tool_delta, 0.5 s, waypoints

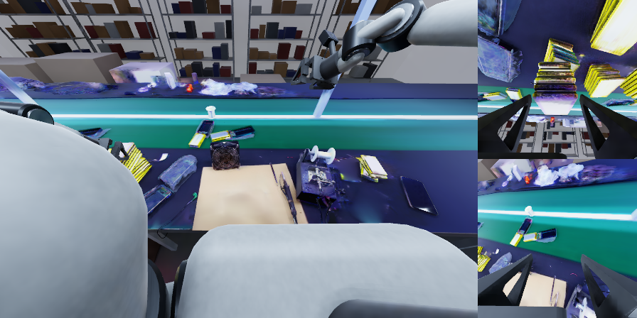R 233 159 534, -33 63 70, 94 24 23, 85. L -459 352 345, -3 91 42, -100 1 -9, 81. Base. Camera 494, 0 72 70, 100 0 0

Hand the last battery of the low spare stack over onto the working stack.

R500500500500500500501 L486501454499500499501 B500500500
